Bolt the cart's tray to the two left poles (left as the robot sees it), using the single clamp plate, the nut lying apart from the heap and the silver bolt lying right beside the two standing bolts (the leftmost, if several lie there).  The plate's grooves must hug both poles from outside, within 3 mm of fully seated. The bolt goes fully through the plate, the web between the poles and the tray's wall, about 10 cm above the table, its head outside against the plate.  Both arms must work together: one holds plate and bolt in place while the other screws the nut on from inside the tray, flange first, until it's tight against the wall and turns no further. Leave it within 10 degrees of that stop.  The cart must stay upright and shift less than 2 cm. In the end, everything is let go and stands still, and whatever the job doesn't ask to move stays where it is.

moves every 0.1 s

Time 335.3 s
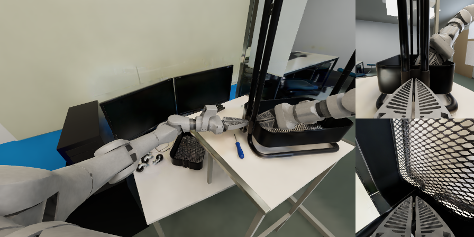C536 R579611384451563560501570428007e630520257 L573610385600507501501501400003e442571319 E513536

R500500500498500500507
R499499500497500500500
R499499500494500500500
R499499500491500500500
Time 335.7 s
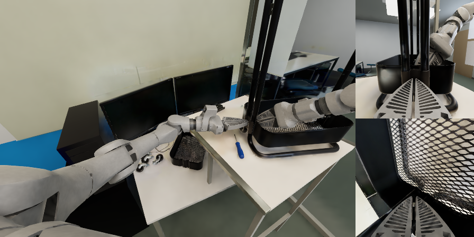C536 R579611384451567556501564424007e630519260 L573610384600507501501501400003e442571319 E513536

R499498501490500500500
R499498501489500500500
R499498501488499499500
R498498502488499499500
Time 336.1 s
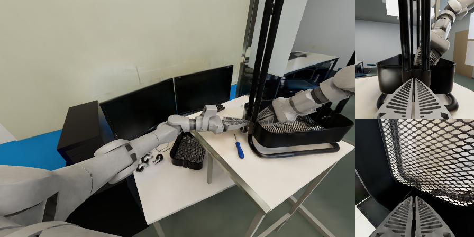C536 R579611384451576544501551414007e626517267 L573610384600507501501501400003e442571319 E513536

R498498502489500500500e490505520
R498499502489500500500e489507521
R499499502488501501500
R499499503488500500500
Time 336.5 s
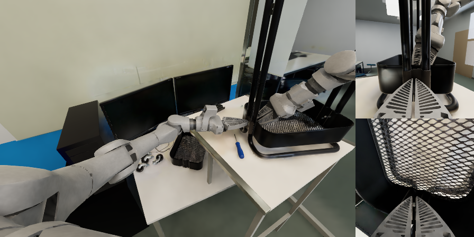C536 R579611383451582530501535406007e622519275 L573610384600507501501501400003e442571319 E513536

R498499503490500500500
R498499504491500500500
R498499504493501500500
R498499504496501500500
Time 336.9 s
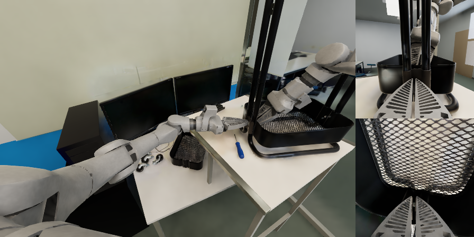C536 R579611384452585520502523403007e617522283 L573610385600507502502501400003e442571319 E513536

R498499503
R498499503
R498498502
R498498502
R499498502
R499498502
R498498502
R498498502
R499498502
R499499502 L499500499
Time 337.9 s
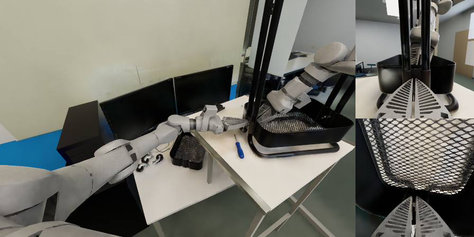C536 R579611384452585519502523403007e616523284 L573610385600507502501501400003e442571319 E513536

R499498502
R499498502 L500500498
R499499501
R499499501 L499501499
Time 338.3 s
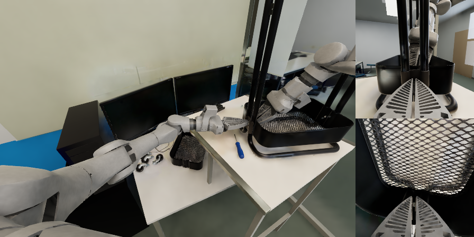C536 R579611384452585519501523403007e616523284 L573610384600507501501501400003e442571319 E513536

R500499501500500500514e497493503 L500501499
R500499501500500500505e496492503
R500496502502499500500
R500496502505500501500
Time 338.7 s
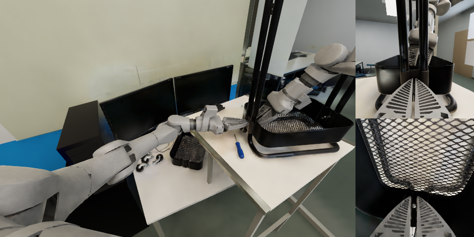C536 R579612384451585520501524403011e616521283 L573610384600507501501501400003e441571319 E513536

R501497501509500501500
R501497500512499500500
R500497500514499500500
R500496499515500501500
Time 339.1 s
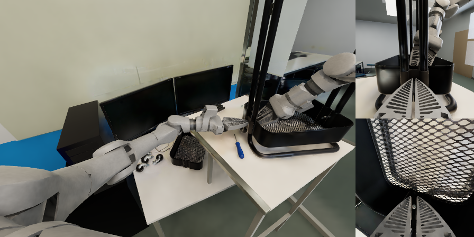C536 R579613384451580535501540409011e622516274 L573610384600507501501501400003e441571319 E513536

R500495499516500501500
R500495499516500501500
R500496500515500501500
R501497500513500501500
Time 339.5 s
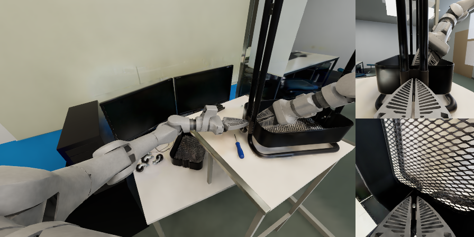C536 R579612384451570552501560420011e628516264 L573610384600507501501501400003e441571318 E513536

R501498500511500500500
R500498499509500500500e509515481
R500499500506500500500e508516484
R501501500504501501500
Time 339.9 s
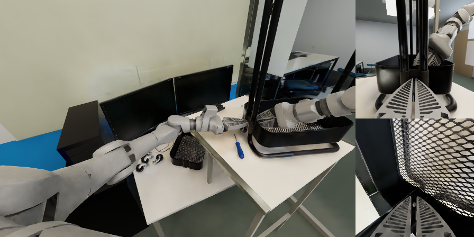C536 R579611384451564559502569427011e630520258 L573610384600507501501501400003e441571318 E513536

hold
R500501499
hold
hold
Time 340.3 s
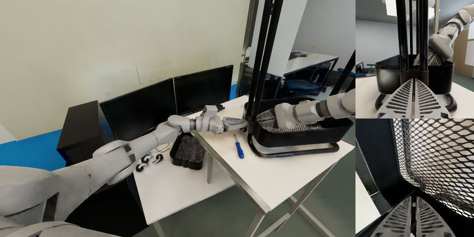C536 R579611384451563560501570428011e631521257 L573610384600507501501501400003e441571318 E513536

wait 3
R501500498
R501500498
hold
R500501499500500500496
hold
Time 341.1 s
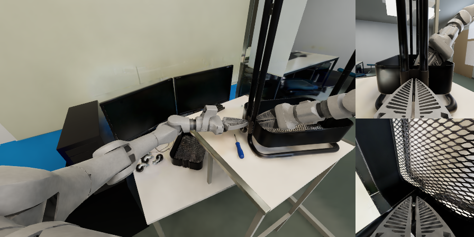C536 R579611384451563560501570428008e631520257 L573610384600507501501501400003e441571318 E513536

hold
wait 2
R500500500498500500500
R500499500497500500500
R499499500494500500500
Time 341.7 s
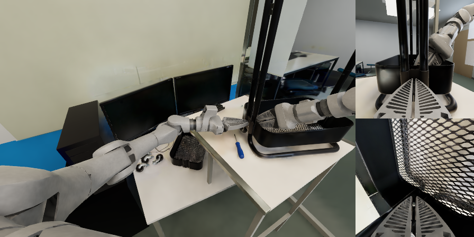C536 R579611384451565558501567426008e630520258 L573610384600507501501501400003e441571318 E513536

R498498501491500500500
R498498502489499499500
R498497502489499499500
R498498502489500500500e492501519
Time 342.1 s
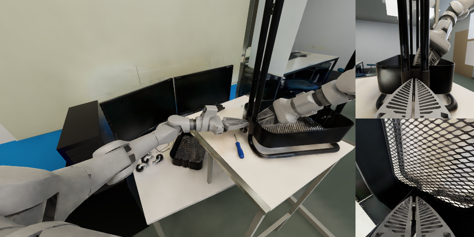C536 R579611383452574547502554416008e628517264 L573610384600507501501501400003e441571318 E513536

R498499503489500500500e491503520
R498499503488501501500
R498499503488500501500
R498499504489500500500
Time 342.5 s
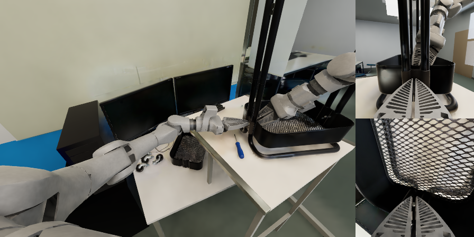C536 R579611383451581533502539408007e623518273 L573610384600507501501501400003e441571318 E513536

R498499504489500500500
R498499504490501500500
R498500504491501500500
R497500504494501501500
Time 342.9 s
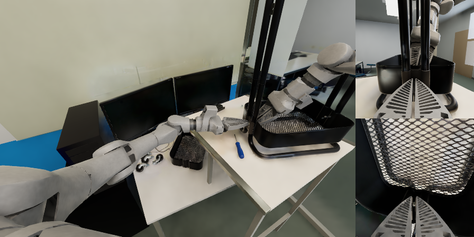C536 R579611383452585521502525403007e618521281 L573610384600507501501501400003e441571318 E513536

R497500504496501501500
R497500503
R497500503
R498499502
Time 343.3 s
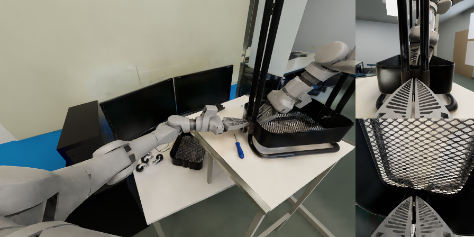C536 R579611383452586519502522403007e616522283 L573610384600507501501501400003e441571318 E513536

R498499502
R498499502
R498499502
R498499502
R498499502
R498499502500500501505
R499499502500500501505
R500500502502500500500
R501501500503500500500
